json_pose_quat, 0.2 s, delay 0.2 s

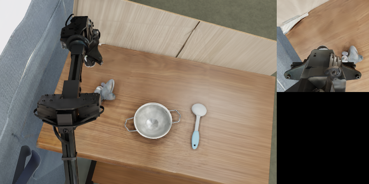R 433 123 76, 1 2 -100, -42 -91 -2, 21. Camera 7 -114 883, 41 10 -91, 23 -97 0
{"arm": {"position": [0.433, 0.123, 0.076], "rotation": [0.010, -0.977, 0.214, -0.005], "gripper": 0.021}}

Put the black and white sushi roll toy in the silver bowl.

{"arm": {"position": [0.407, 0.069, 0.080], "rotation": [0.015, -0.974, 0.224, -0.011], "gripper": 0.015}}
